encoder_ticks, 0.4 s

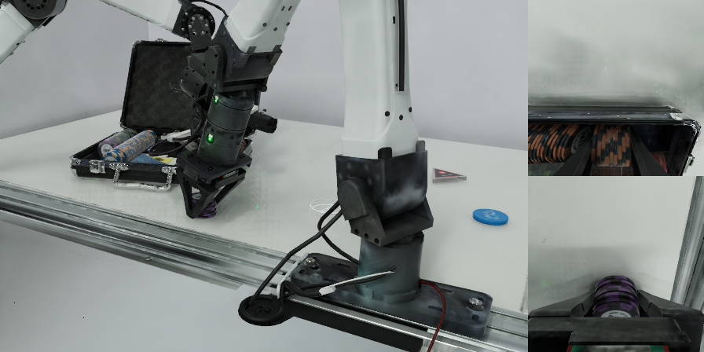R joints 66 100 48 -20 -6 -17, 124 -79 14, 4 34 -94, -99 11 0, 39. L joints -53 138 115 -58 4 19, 298 -6 32, 5 -15 -99, -96 -29 -1, 38. Camera -497 -514 318, 84 44 -32, 47 -88 1
2799,3181,2599,1822,1981,1855,39,1446,3617,3356,1390,2089,2265,38

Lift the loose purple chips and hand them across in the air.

2801,3192,2594,1820,1985,1855,0,1448,3618,3386,1355,2091,2268,44
